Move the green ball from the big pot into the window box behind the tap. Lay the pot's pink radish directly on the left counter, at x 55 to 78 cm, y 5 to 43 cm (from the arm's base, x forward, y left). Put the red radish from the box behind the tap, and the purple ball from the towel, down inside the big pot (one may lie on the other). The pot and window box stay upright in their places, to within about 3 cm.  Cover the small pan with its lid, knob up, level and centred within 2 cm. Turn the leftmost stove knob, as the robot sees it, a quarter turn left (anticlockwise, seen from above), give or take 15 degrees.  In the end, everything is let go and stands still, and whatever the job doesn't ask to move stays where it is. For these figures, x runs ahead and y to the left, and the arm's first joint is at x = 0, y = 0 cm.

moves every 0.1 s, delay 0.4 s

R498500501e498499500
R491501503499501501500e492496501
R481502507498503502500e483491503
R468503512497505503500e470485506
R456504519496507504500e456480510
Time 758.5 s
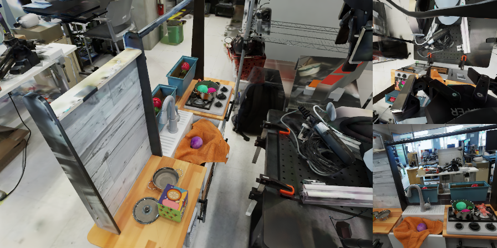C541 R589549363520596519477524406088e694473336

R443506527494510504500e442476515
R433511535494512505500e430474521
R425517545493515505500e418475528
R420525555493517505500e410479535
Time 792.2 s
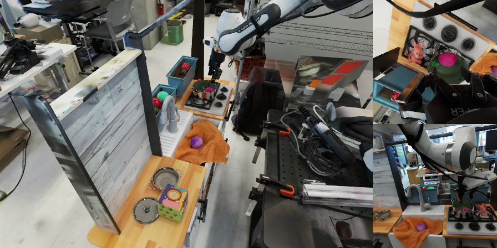C541 R539644509484598512514514402063e621528424

hold
hold
hold
hold
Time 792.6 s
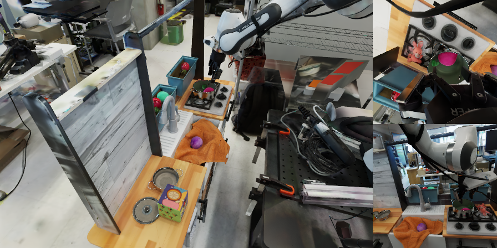C541 R539644509483598511513513402063e621528424

R500510500497502497500
R499519499494504495500
R497525501493505495500
R493528503493505497500
R491527504496505499500
R491526505498504500500
R491524506500503501500
R492522505
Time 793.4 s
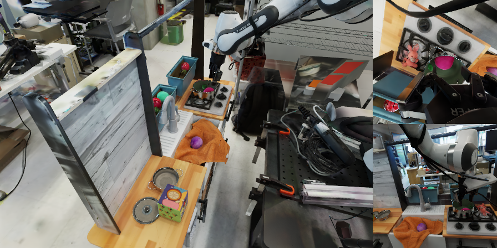C541 R540648508489599505513507401063e620532424

R494519505
R495517504
R495514504
R495510504
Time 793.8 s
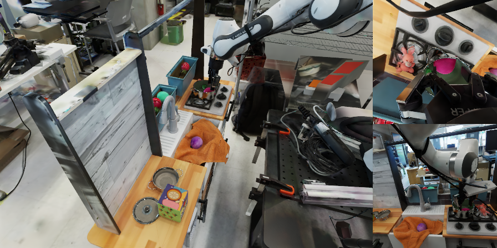C541 R539656508490599503511504401063e618542424

R495508504
R496507504
R496507504
R496508504
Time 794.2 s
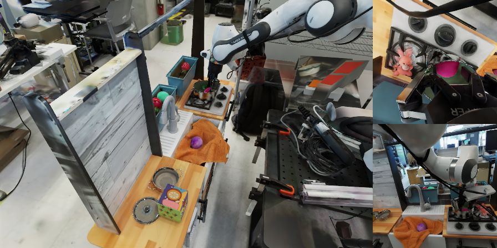C541 R539661508489599503510504401063e617547423

R496506503
R497505502
R497504501
R498503501
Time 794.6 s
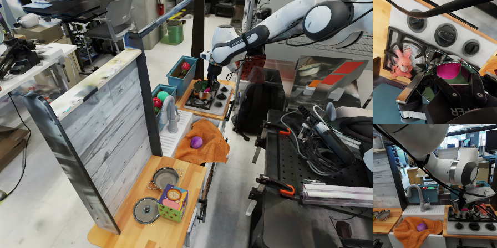C541 R538663508489599503510504401063e616550423

R498503501500500499493
R498504501500500499493
R498503501500500500489
R498502501501500500494
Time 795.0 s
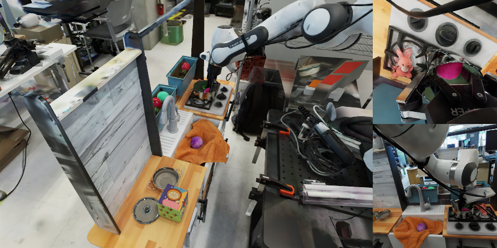C541 R538664509489599503509504401063e616551423

R500501501500500500460
R501502501500501500460
R501502501500501500460
R501502501501500500460
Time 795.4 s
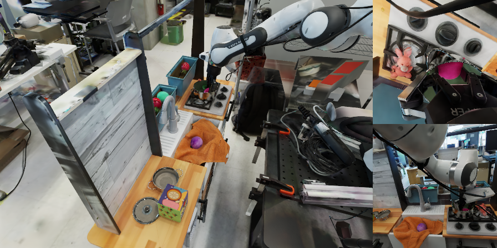C541 R537664509489599503510504401055e615553422

R501502501
R501502500
R501502500
R501502500
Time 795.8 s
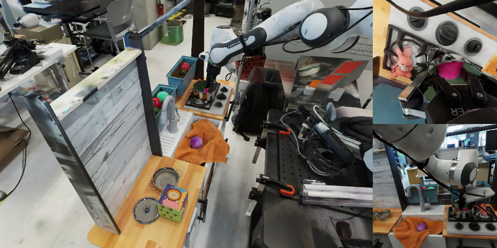C541 R537664509489599503509504401054e615553422

R501502500
R501496500
R502490500
R502485500
R502479500
R503474499
R504471498
R506464496502501500490
R508459494503501501490
R511453492505502502490
R514450489506502502490
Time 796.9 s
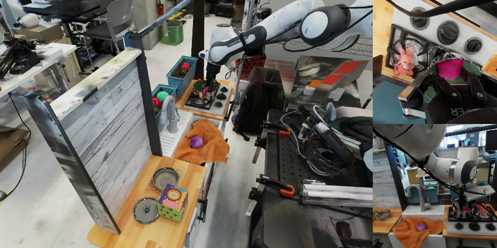C541 R537661510489599503510504401054e615551422

R515460487504503500490
R515472485502502499490
R513483485
R510489488
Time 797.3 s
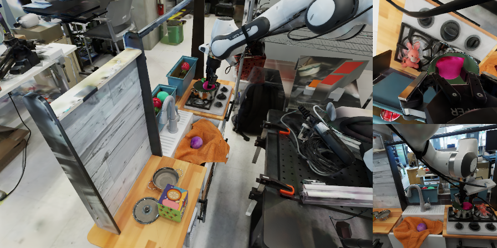C541 R536653511487599507511508401054e616542423

R508492490
R507491492
R507493490
R507498486
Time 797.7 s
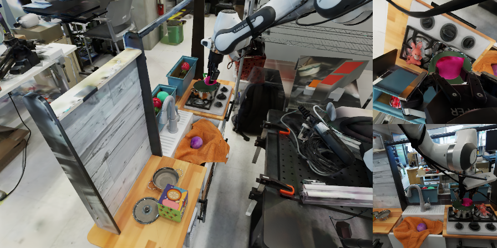C541 R538646510487599508510510401054e618532423

R505505483498500498490
R503511482497499498490
R501513486
R500510492
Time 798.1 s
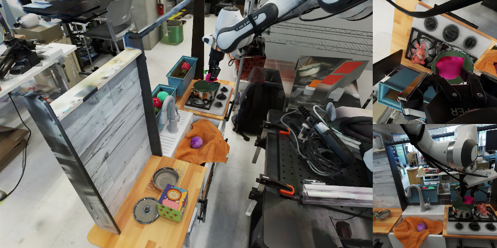C541 R539642512486598512508513401054e619529423

R498505498
R497501502
R497500503
R497500503
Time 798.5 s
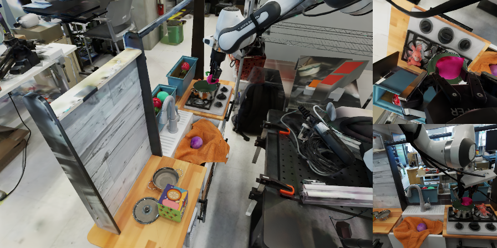C541 R540644508488599510508511401054e620526423

R497500504
R498500504
R498501504
R499502502
R499503501
R499503500
